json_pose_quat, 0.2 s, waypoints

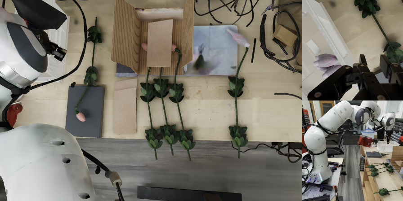R 713 391 169, 16 3 -99, -53 -84 -12, 29. Camera 469 -8 865, 12 15 -98, 2 -99 -15
{"arm": {"position": [0.713, 0.391, 0.169], "rotation": [0.039, -0.956, 0.281, -0.074], "gripper": 0.029}}

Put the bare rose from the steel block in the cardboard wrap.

{"arm": {"position": [0.712, 0.351, 0.136], "rotation": [0.008, -0.994, 0.099, -0.054], "gripper": 0.028}}
